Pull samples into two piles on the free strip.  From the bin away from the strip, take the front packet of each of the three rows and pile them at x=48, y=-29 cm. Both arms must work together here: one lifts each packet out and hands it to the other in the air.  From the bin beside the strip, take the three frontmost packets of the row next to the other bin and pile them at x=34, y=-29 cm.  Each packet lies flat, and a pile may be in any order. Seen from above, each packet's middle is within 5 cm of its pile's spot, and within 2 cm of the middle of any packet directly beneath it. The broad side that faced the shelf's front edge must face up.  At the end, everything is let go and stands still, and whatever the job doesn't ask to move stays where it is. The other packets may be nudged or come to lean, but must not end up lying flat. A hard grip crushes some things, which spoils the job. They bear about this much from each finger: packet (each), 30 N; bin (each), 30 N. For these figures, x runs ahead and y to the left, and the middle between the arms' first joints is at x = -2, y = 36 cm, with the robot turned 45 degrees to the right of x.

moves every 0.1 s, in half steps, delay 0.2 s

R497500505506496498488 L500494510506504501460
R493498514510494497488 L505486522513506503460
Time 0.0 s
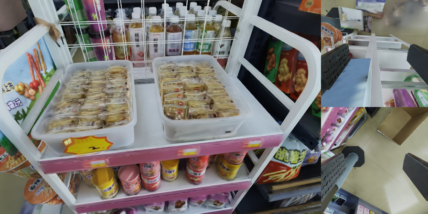C541 R562558254501600501578500438078e548525205 L397560386498600503482497598070e390527337

R487498526519490495495 L506474542522512505477
R484496534526484494500e504514461 L507466556529518507489
R479496535529482492500e550482410 L507448569539524512500
R481498534528480490500 L506434577544530516500
R485498525527478488500e647286329 L507408572541536521500
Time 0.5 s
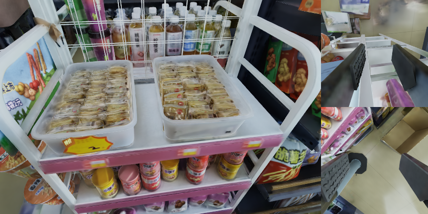C541 R558557261505598521584507446071e553519196 L398552397494597525497475597036e388527340

R491492523528480490500e606268370 L505388560534538526500
R492492525532482489500e561294407 L507382546531538532500
R491490530535482489500e532332435 L509386536529540536500
R488488533534480488500e514372463 L515396524526540538500
R488486536532480489500 L520404518524540539500e512462527
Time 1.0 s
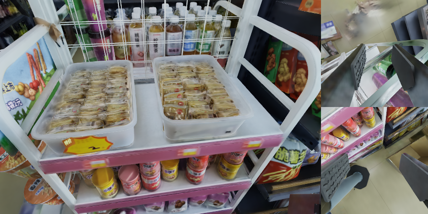C541 R552557271506586550593512467071e574481169 L400524412485579559546453575036e385521351

R486486540532480489500 L526416507523538541500e515470516
R484492537530480489500 L534426498520536540500
R480490539530480489500 L540432496520538543500
R479492541532480489500e501500507 L542434494520538543500
R476494537531478488500 L548440486518538544500e520482499
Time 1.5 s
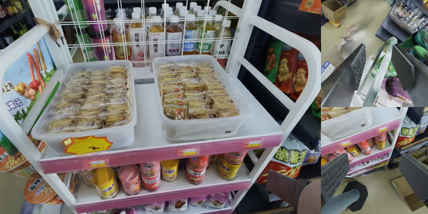C541 R548555280504570571598512483071e575467165 L407505413482562577582467546036e386513357

R475492536531480488500 L556444480518538544500e525488490
R473498530531484493500 L563450472519538542500
R470502527531484493500 L566452470519538542500
R465504521530486496500 L571456463517538543500
R459504516530486499500 L575462456517540543500e531498478
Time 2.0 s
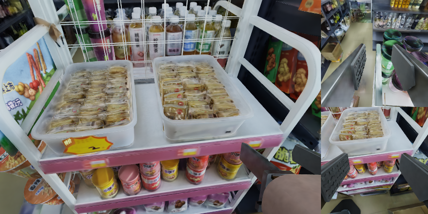C541 R541551292493543590600504506071e571484160 L423492406491540591600508506036e391509357

R452508511531488500500 L583472450514542543500e533508465
R447510507531488503500e432632455 L588484444513540541500
R442512501530490509500 L590496437509542542500
R436506503533490512500 L592506433504544540500
R433508500532488510500 L591528431498544538500e529520453
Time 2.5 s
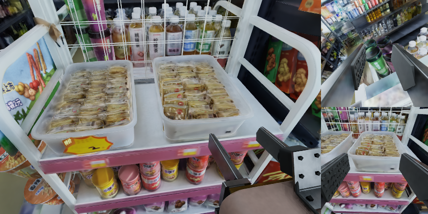C541 R529550295482517597598501518071e559510151 L442488394510531594586546475036e396508353

R432506502533488512500 L588548431490544539500e528530443
R431502504533488512500 L581568426478542533500
R431500504533488512500 L573580422473540530500
R437500505532490510500 L557590415467536527500
R440496505530490509500 L543594411462530523500e519526441
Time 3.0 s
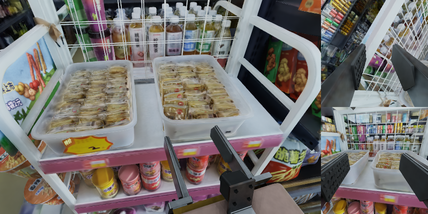C541 R512550296470485594595501530071e539534152 L463502375533550580548564440036e402512342

R453496505523492507500 L528592402458524521500e521524437
R467496504518494506500 L516592396456520518500
R484496503510498502500 L507586391454516517500
R495498504 L500584386453514515500
L495576390453512512500
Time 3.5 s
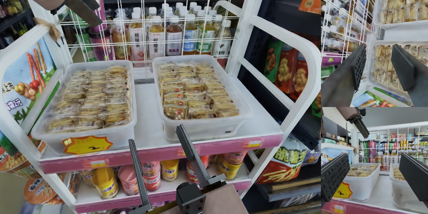C541 R501550296466466588593500536071e527545161 L469528349534582547521542412035e406518330

L491572394455508511500
L491560407461504509500
L492548421468502508500e489514499
L495532447477502506500e491506508
L498520466484502503500
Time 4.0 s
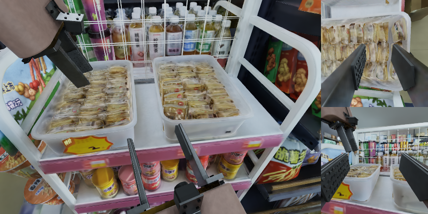C541 R501550296466466588593500536071e526545161 L467546323526596510513507401035e404522327

L502508483493500501500
L503500495e499496508
L504496499e499494511
L504496502
L504496502
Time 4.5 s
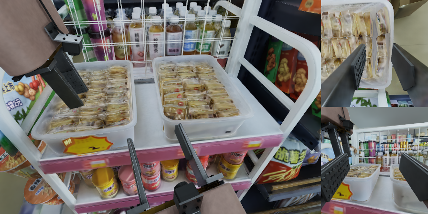C541 R501550296466466588593500536071e526545161 L465550318524597503512500401035e403523328

L506494501
L503496500
hold
hold
hold
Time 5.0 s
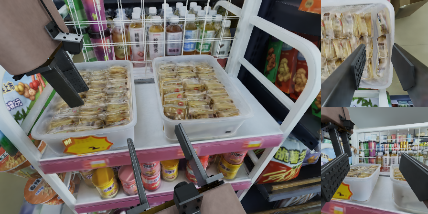C541 R501550296466466588593500536071e526545161 L466549318524597503512501401035e403522329

L503516500500498503495
L504530502498496507495
L504542502498496510493e495494522
L506552501497496513493e493492526
L502544506499498508494
L501534502
L500524500
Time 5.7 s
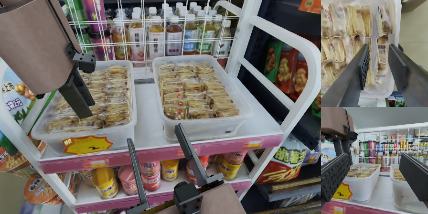C541 R501550296466466588593500536071e526545161 L467560319517599502515500401024e401522331

L497518500
L499512498e494498515
L501512494e496496514
L500510497
L500510497
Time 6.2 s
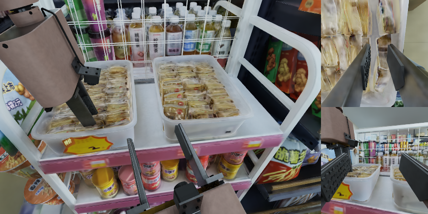C541 R501550296466466588593500536071e526545161 L467564318517599502515499401023e399524332

L499512496501500502495
L499514496501500502495
L500508497
hold
hold
